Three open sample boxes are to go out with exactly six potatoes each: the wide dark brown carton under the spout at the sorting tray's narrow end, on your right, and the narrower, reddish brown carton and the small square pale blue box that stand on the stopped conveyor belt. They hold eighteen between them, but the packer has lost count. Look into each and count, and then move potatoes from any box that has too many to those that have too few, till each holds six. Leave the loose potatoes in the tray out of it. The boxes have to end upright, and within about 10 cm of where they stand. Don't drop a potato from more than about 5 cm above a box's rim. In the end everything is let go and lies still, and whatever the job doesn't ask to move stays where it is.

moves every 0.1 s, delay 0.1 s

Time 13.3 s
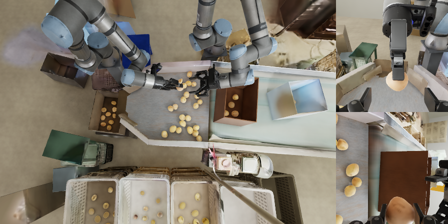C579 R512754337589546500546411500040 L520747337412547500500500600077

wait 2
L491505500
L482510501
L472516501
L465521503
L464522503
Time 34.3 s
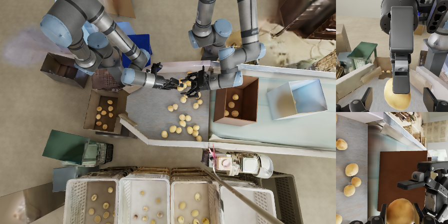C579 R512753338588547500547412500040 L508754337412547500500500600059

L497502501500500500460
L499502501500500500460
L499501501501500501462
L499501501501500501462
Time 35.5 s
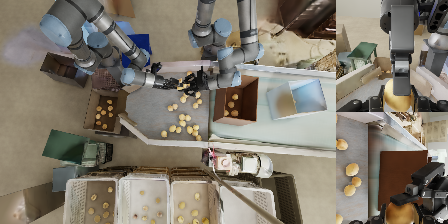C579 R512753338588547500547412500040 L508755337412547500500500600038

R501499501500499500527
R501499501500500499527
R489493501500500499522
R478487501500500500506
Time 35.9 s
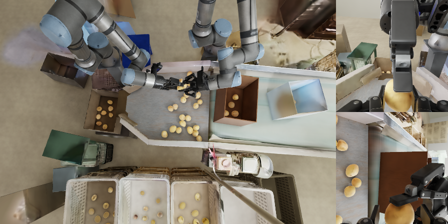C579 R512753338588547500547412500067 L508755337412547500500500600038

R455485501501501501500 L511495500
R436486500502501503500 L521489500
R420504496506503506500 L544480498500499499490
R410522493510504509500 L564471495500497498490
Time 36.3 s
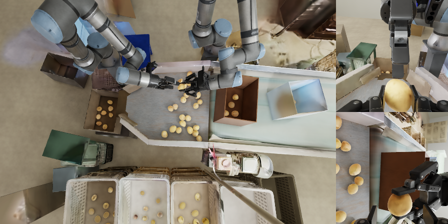C579 R501749338588548500548412499067 L510754337411547500500499600038

R403540489513506512508 L583470493503492496490
R400552488516506514508 L596470491505487494490
R398558487517507515511 L605473490507483492490
R398562487517507515511 L610476489508481491490
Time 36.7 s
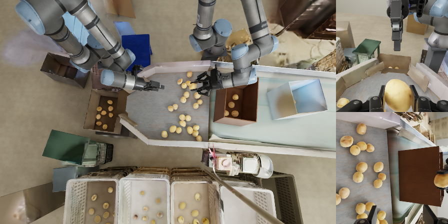C579 R478759334582557502556418488074 L530747336413550495493497600038

R397563487518507515508 L613481489508479490490
R397564487518507515507 L614484488508479490490
R397565488518507515508 L615488488508478490490
R397566490518507515507 L616491488509478489490
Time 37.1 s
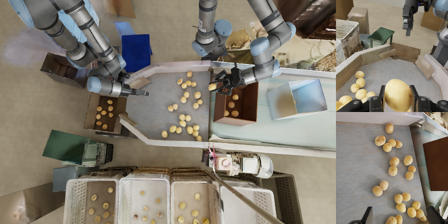C579 R454774329574567506565429473081 L557743333419557485476491597038

R398568495518507515507 L616495488509477490490
R399569499518507515506 L617497488509477489490
R401570504518507515500 L617500488509477489490
R402572509518507516500 L618501488509477489490
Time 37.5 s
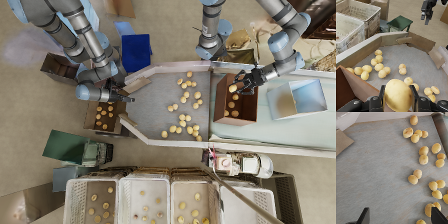C579 R430790327566574512572443460087 L585742331428565475457487589038

R403574516518507516500 L618502488509477490490
R405575521518507516500 L618502488509477490490
R406576525518507516500 L618502488509478490490
R408577527518507516500 L618502489509478490490
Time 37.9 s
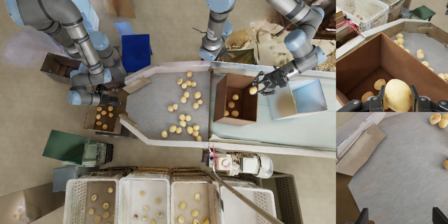C579 R407807330556580519575459449088 L612742328439572468440484579038

R408578528518507516500 L618502489509478490490
R408578529518507515500 L618502489509477490490
R411576529517507515500 L618502488509477489490
R413573529517506514500 L618502488509477489490
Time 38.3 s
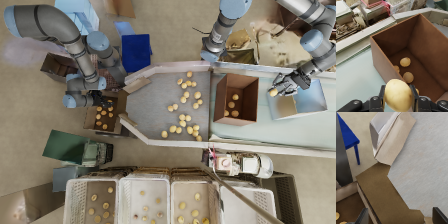C579 R385826335547584527576477439088 L640743326451579464426484565038

R427562525514505512500 L618502488509477489490
R439552521512504510500 L618502488509477489490
R459535515508503507500 L614502489509478490490
R474522510505502505500 L611502490509479490490
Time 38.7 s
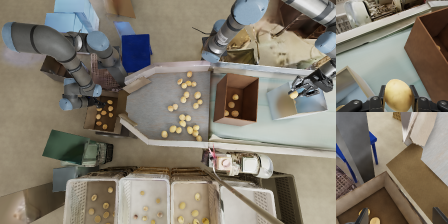C579 R368840340540585535575492434088 L668744324465586463414486549038

R486513507503501503500 L593502491507482492490
R492507504 L577501493506485493490
R496504503 L553501495504490495490
R497502502 L533500497502494497490
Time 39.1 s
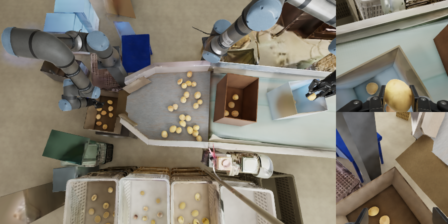C579 R365843341538585536574495433088 L689744322476590464407489535038

R498502501 L519499499501497498490
R499501501 L510499500
L506499500
L504499500
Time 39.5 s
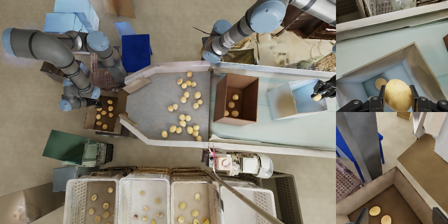C579 R364843341538585537575495433088 L693744322478591464406490533038

L503499500
hold
hold
hold
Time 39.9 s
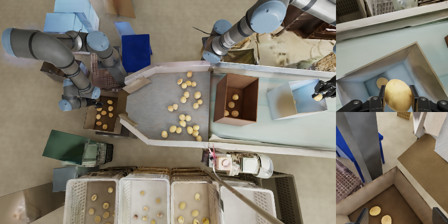C579 R364843341538585537575495433088 L694744322479591464406491532038

hold
hold
R499513500500500500478 L497511499
R498527500500500500478 L496522497
R495555501500500500478 L492545494
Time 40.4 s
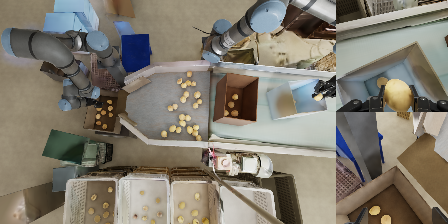C579 R364844341538585537575495433088 L694745322479591464406491532038

R491578500 L489564491
R489598501500500500492 L487582488
R487612502 L485594487
R486619502 L484596486
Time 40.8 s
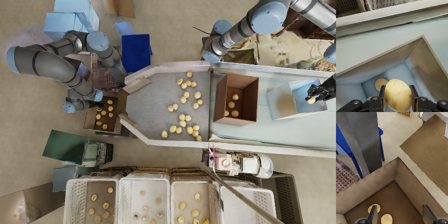C579 R362863341538585536574495433066 L692760320479591464406491532038

R486623503 L484594487
R486623504 L486578489
R486621504 L488562491
R488603504 L491541494500500500520
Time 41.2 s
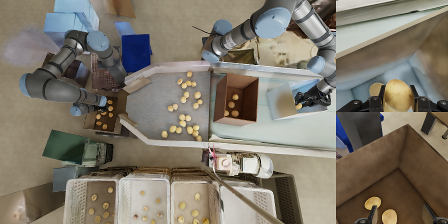C579 R359892341538585536574495433066 L689781317479591464406491532038

R490586504 L494526496500500500520
R493559504 L496514498500500500520
R495537503 L497508499500500500520
R497520502 L500493501500500501514
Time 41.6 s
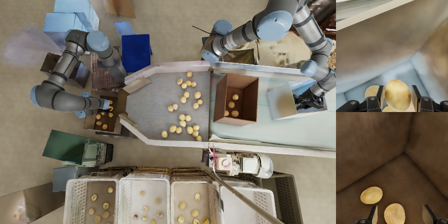C579 R357911341538585536574495433066 L688787316479591464406491532058

R498510501 L502479503
R498505501 L506455506
R498503501 L512431509
R499502501 L515412512
